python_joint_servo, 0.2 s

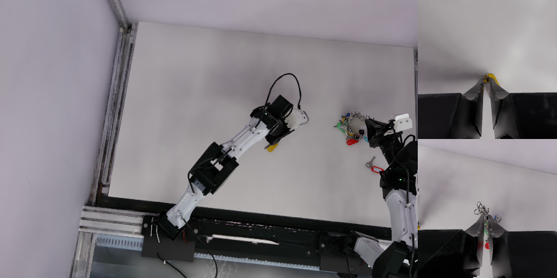R joints -12 74 42 17 -31 -7, 400 -304 206, 91 34 -22, 35 -94 -1, 1. L joints -38 131 102 -41 22 18, 359 -35 29, 3 -51 -86, -87 -44 23, 7. Camera 11 173 1369, 23 3 -97, 11 -99 0
right.servo_j([-0.205, 1.294, 0.733, 0.290, -0.540, -0.123])
right.gripper.move(0.001)
left.servo_j([-0.656, 2.287, 1.785, -0.708, 0.385, 0.319])
left.gripper.move(0.007)

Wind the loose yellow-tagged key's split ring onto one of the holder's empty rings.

right.gripper.move(0.000)
left.servo_j([-0.655, 2.279, 1.780, -0.706, 0.389, 0.319])
left.gripper.move(0.000)
